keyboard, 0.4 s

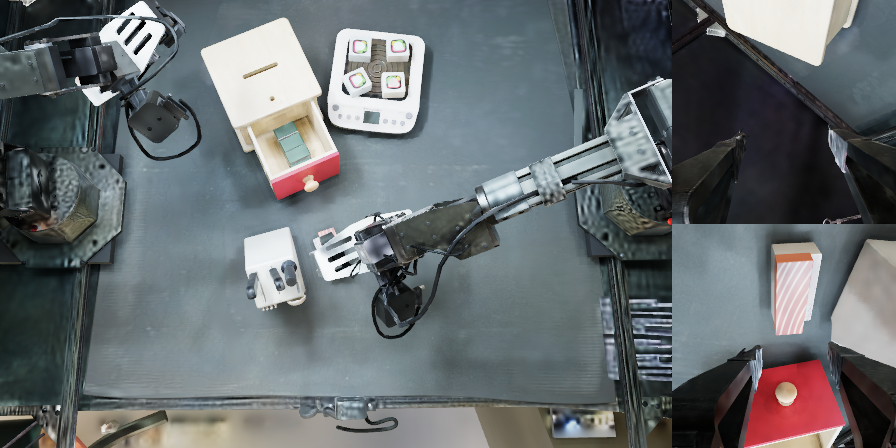R 1 875 202, -31 93 18, -88 -21 -43, 42. L -237 716 444, 31 76 58, -73 58 -37, 52. Camera 964, -1 97 25, 100 1 0

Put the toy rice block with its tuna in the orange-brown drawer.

R> d5 f8 s9 q1 j1 x1
